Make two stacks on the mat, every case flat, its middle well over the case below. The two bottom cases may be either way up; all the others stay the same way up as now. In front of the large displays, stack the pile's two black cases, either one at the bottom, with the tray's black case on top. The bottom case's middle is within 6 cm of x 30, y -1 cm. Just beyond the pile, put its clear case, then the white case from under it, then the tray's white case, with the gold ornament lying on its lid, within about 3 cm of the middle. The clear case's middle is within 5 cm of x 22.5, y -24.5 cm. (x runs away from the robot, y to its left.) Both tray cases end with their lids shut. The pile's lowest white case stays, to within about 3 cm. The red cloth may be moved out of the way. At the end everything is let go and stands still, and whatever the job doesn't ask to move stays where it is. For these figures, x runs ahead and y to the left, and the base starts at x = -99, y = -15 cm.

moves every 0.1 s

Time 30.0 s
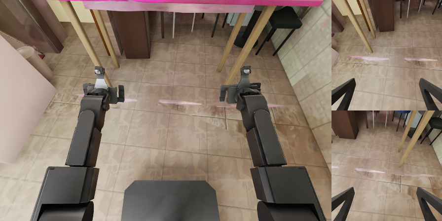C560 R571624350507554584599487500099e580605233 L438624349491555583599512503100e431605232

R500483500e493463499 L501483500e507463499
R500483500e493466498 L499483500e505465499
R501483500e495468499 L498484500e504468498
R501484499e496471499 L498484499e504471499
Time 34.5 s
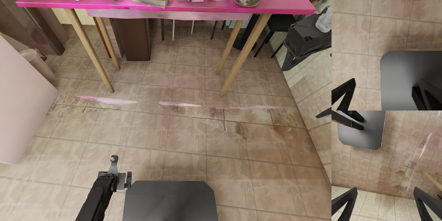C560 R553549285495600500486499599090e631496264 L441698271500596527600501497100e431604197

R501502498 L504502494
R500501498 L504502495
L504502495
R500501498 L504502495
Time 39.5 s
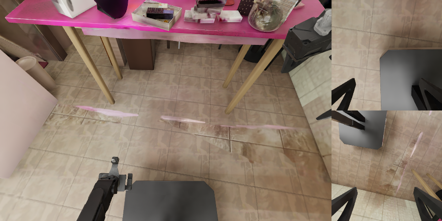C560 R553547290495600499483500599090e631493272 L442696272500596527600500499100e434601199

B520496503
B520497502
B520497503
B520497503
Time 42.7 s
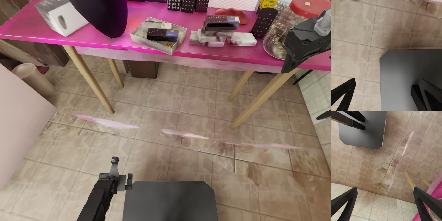C560 R555547285495600499484500599090e634493266 L445696268500596527600500498100e436601195

B520496503
B520496503
B520496502
B520496502
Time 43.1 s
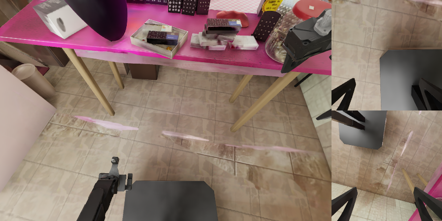C561 R556549285495600499482500598090e634496267 L445699266500596527600500500100e438604193

B520497503
B520497503
B520497503
B520496503
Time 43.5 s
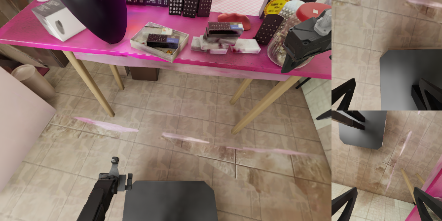C561 R558550286495600499484500599090e636496267 L447700269500596527600500498100e438604196

B520496503
B520496503
B520496502
B520497503
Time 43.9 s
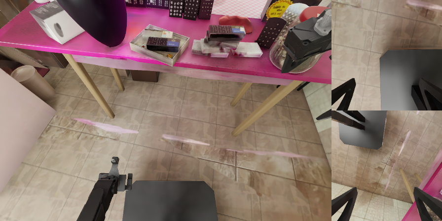C560 R555549283495600499484500599090e633495264 L445698265500596527600500498100e436603192

B520497503
B520497503
B520496503
B520496502
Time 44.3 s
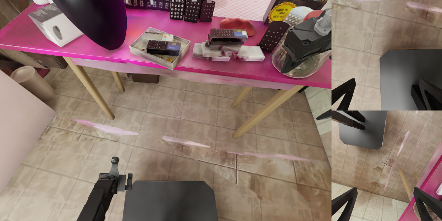C561 R552546288495600499483500598090e630492270 L441696269500596527600500499100e433601196

B520496502
B520496503
B520496503
B520496503
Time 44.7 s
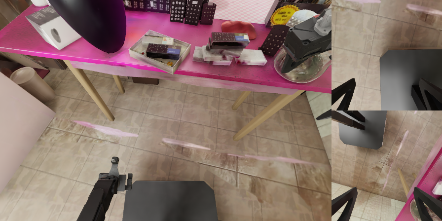C560 R554549286495600499483500599090e632495268 L444698269500596527600500499100e435603196

B520497503
B520497502
B520497503
B520497503
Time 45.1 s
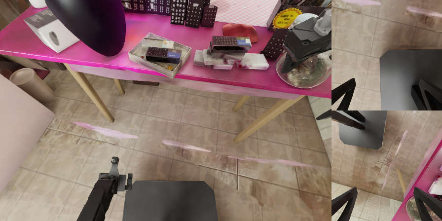C560 R554550288495600499482500598090e633496271 L444699269500596527600500500100e437604196

B520496503
B520496503
B520496502
B520496502
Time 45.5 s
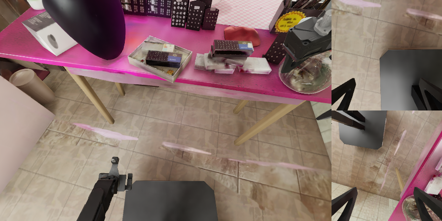C560 R553549282495600499483500599090e631495264 L443698263500596527600500499100e435603190

B520497503
B520497503
B520497503
B520497503
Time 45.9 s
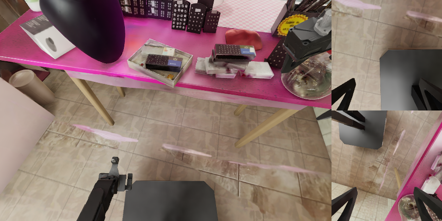C560 R554547285495600499482500598090e633493267 L444697266500596527600500499100e436602193

B520496503
B520496502
B520496502
B520496502
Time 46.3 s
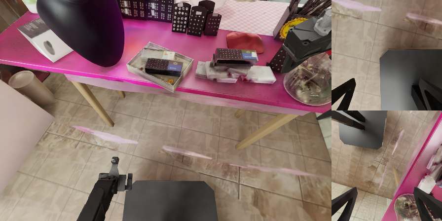C560 R554550286495600499483500599090e633496268 L444699268500596527600500499100e436604195

B520497503
B520497503
B520497503
B520497503
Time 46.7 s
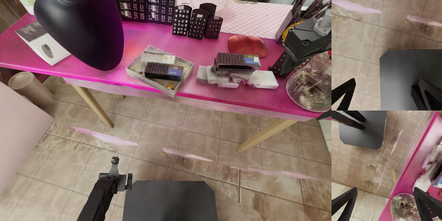C560 R553547286495600499484500599090e631494267 L442697268500596527600500498100e434602195

B520497503
B520497503
B520497503
B520497502
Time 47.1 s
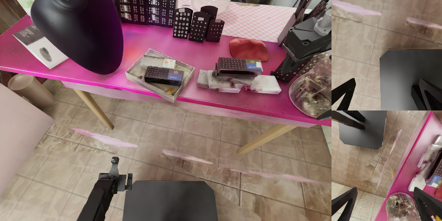C560 R554548287495600499484500599090e632494268 L443697269500596527600500498100e435602196

B520497502
B520497503
B520497503
B520497503
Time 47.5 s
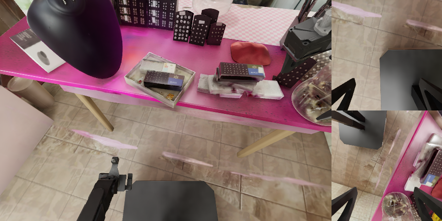C561 R551548288495600499483500599090e629495270 L441698270500596527600500499100e433603197

B520497503
B520497503
B520497502
B520497503
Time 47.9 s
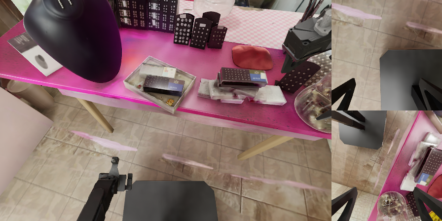C561 R557548286495600499483500599090e636494267 L447698268500596527600500499100e439603195

B520497503
B520497503
B520497502
B520497502
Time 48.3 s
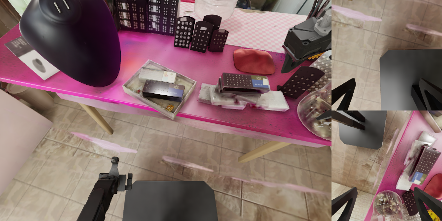C560 R555544290495600499483500599090e634490272 L445693273500596527600500498100e436598200

B521498503
B516498502
B511499501
B506500501
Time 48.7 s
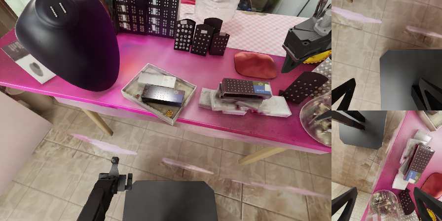C560 R552547287495600499483500599090e631494269 L442697270500596527600500498100e433602197

hold
hold
hold
R499503506500502501486
R499507511500503503486
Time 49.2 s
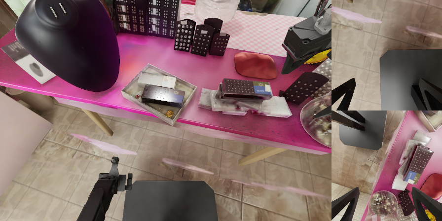C560 R552548288493600500484499599079e631494269 L442697269500596527600500498100e433602196

R498514522500507507493
R498521529498511510500e501503500
R500526535497515513500e503506498
R503526540498517513500
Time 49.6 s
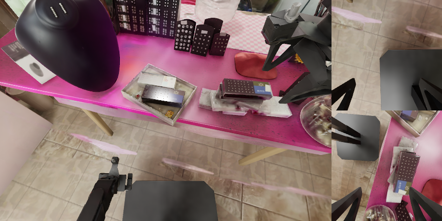C560 R549555299477597501497498600075e631496269 L442697269500596527600500498100e433602197

R502522536498514511500
R503522529497511508500
R502514522499507505500
R503512515499504502500
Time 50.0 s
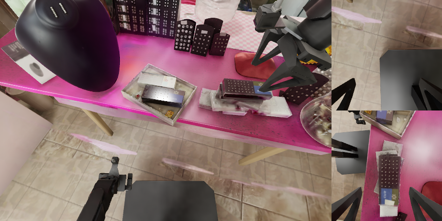C560 R549561309466594503510500600075e631501270 L442697269500596527600500498100e433602197

R502507508
R502504504
R501503502
R500503501
R500503501
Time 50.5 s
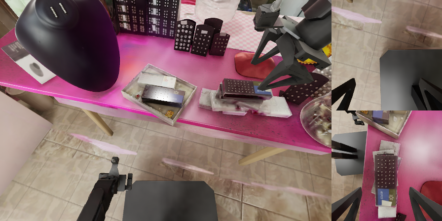C560 R549562310466594503511501599075e631502271 L442697269500596527600500498100e433602197

R500502501
hold
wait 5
R500508500
R500516500
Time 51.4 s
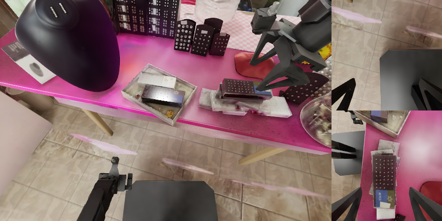C560 R549565311466594504511500599075e631502271 L442697269500596527600500498100e433602197

R500519498499501500500
R500517498
R500514498
R500512497
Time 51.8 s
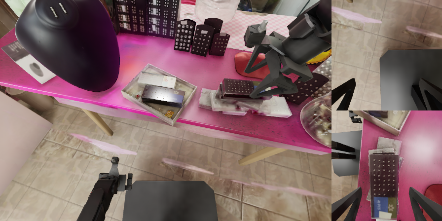C560 R549571311466594504511500599075e631505272 L442697269500596527600500498100e433602197

R501510498
R501507499
R501506499
R500507499
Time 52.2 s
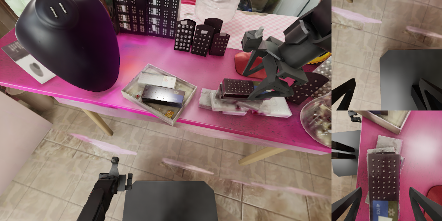C560 R549573311466594504511500599075e631506273 L442697269500596527600500498100e433602197

R501509498
R501508498
R501504499
hold
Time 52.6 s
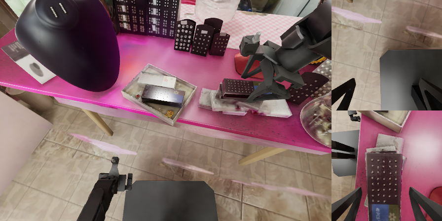C560 R549575311466594504511500599075e631507273 L442697269500596527600500498100e433602197

hold
hold
hold
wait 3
R500499500500501500494
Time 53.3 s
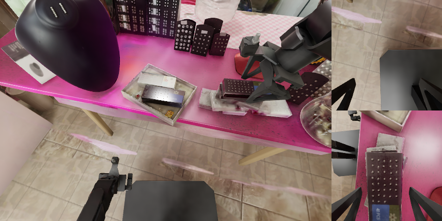C560 R549575311466594504511500599074e631507273 L442697269500596527600500498100e433602197

R500499500500501500494
R499499498500500500488
R499499498500500500488
R500499499500500500488
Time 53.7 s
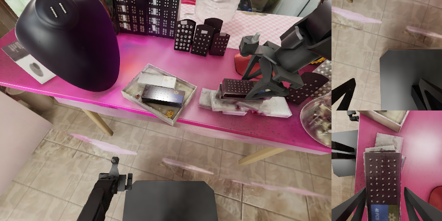C560 R550575311466594504512500599057e631507273 L442697269500596527600500498100e433602197

R500499499500499500488
R500499499500500500488
R500499500500500500488
R500499499500500500488
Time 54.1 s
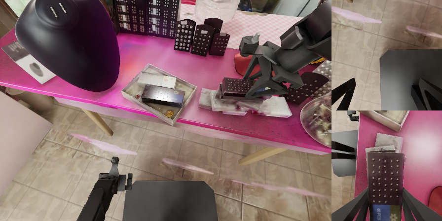C560 R549575311466594504512500599048e631507273 L442697269500596527600500498100e433602197

R500500500500500500494
R500500499500500500494
R500492500500500500494
R499484500500500500504
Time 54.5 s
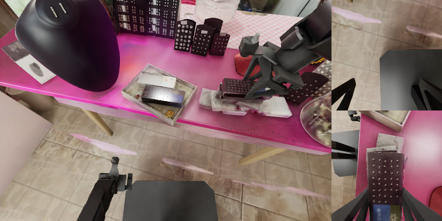C560 R549575310466594503512502599048e630507274 L442697269500596527600500498100e433602197

R491479508
R484478516
R469486529502498501500
R461493540
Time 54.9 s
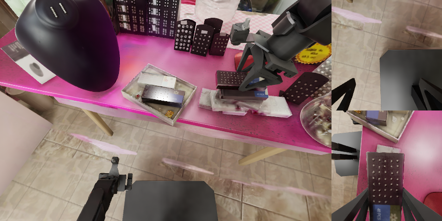C560 R542571315467594501510502600048e625505281 L442697269500596527600500498100e433602196

R455499547
R455501546501500501500
R455503547e456513540
R454505547e454516537
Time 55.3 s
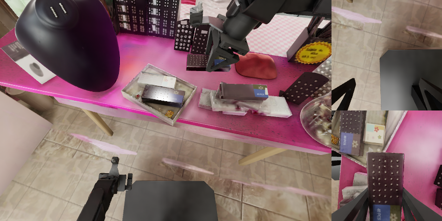C560 R524572331467594502508500600048e607506298 L442697269500596527600500498100e433602196

R453505547500501502500
R455503548
R455502550
R455504549500502501500
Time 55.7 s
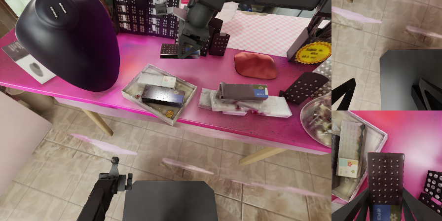C560 R507575347468595501505500600048e587509309 L442697269500596527600500498100e433602196

R457505546
R459505546500503502500e443515515
R469512538500503502500e452519510
R476521533500504502500
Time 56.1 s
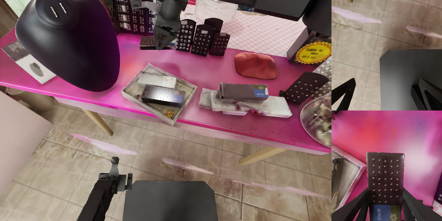C560 R491579360467594501503500600048e567514315 L442697269500596527600500498100e433602196

R489530521500504501500
R496533515500504500500
R501528506
R503524506
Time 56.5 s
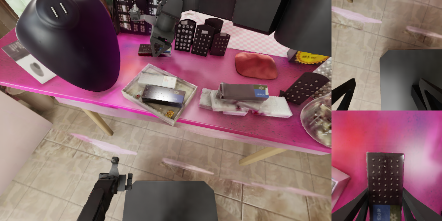C560 R489589364466594501505501600048e559520316 L442697269500596527600500498100e433602196

R501514503
R501509502
R501507502
R501508501
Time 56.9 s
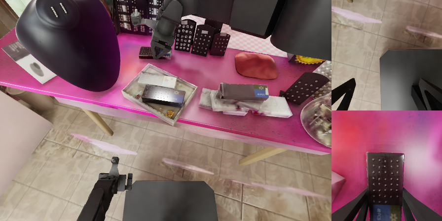C560 R489592364466594501505500600048e558522316 L442697269500596527600500498100e433602196

R501507501
R500505500
R500503501
R500502501
R500502501
R500502502
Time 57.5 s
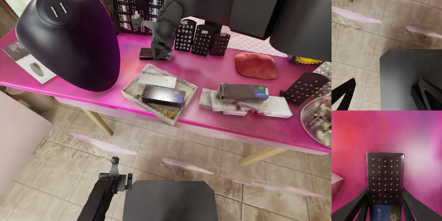C560 R489593364466594501506501600048e558522316 L442697269500596527600500498100e433602196

R500502501
hold
hold
hold
hold
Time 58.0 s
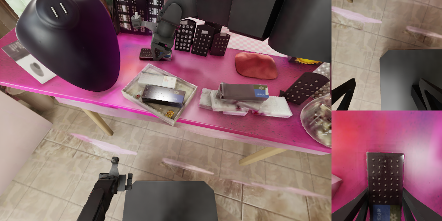C560 R489593365466594501506501600048e558523316 L442697269500596527600500498100e433602196

R501500500500500500527
R500499500500500500527
R500499500500500500519
hold
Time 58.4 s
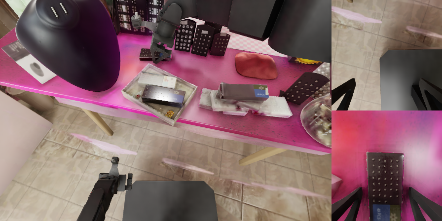C560 R489593365466594501506501600073e558523316 L442697269500596527600500498100e433602196

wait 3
R500494500
R500488500
R499474501
R497464499
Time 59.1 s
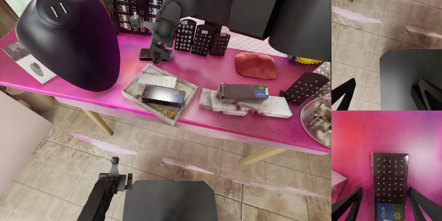C560 R488591363468595499505502600073e558521316 L442697269500596527600500498100e433602196

R498450503
R501444505
R505450501
R508458496e523484497
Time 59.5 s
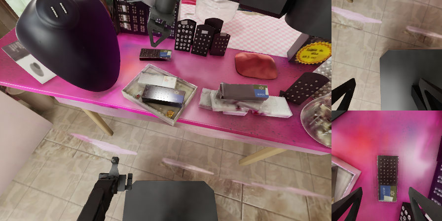C560 R489574363468595501505501600073e563513316 L442697269500596527600500498100e433602196

R518472485e536493495
R523481478
R533488468
R537490463501497502500
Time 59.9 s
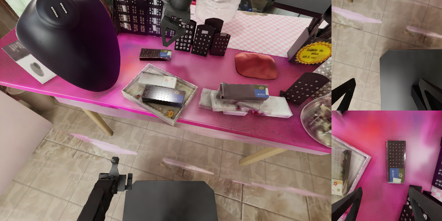C560 R503567353467595501508501600073e580509310 L443694268500596527600500497100e434599195

R539490459501496502500
R540491459501497501500
R540492459
R541493458501497501500
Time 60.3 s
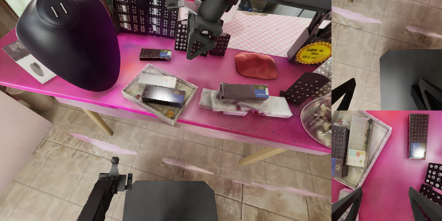C560 R519566338467594501506502600073e601508301 L443694268500596527600500497100e434599195

R542494459
R542495460
R541495461
R541495461
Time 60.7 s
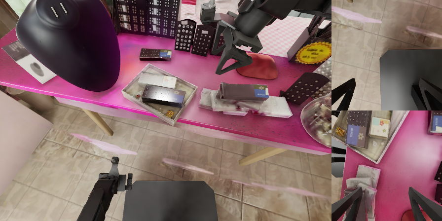C560 R535566324467594501506501600073e618508288 L443694268500596527600500497100e434599195

R537495465
R534496468
R526497475
R522497478500499500500
